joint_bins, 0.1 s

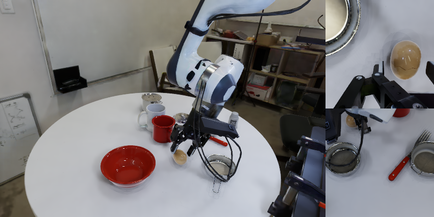R joints 9 46 -1 -120 96 165 -53, 519 59 35, 22 30 -93, 51 78 37, 65. Camera 242 535 491, 54 -70 -47, -78 -63 4

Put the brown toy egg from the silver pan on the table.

129 117 126 120 117 126 138 255
